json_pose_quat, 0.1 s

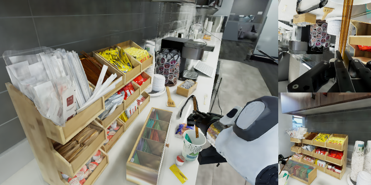R 414 74 204, 51 -81 -29, 83 55 -8, 11. Camera 376 625 559, 42 -77 -48, -87 -50 5
{"arm": {"position": [0.414, 0.074, 0.204], "rotation": [0.506, 0.359, 0.720, -0.311], "gripper": 0.011}}

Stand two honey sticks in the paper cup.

{"arm": {"position": [0.410, 0.077, 0.168], "rotation": [0.504, 0.358, 0.717, -0.322], "gripper": 0.000}}
